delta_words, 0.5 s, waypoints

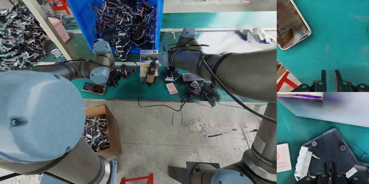R 202 706 568, -17 99 -3, -13 1 99, 6. L -181 681 449, 0 100 0, 68 0 73, 17. Camera 738, -3 87 50, 100 4 0

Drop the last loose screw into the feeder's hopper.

R left 55 up 140 away 21 tipnear 1 cw 5 tipleft 16 close 6 L right 0 open 1
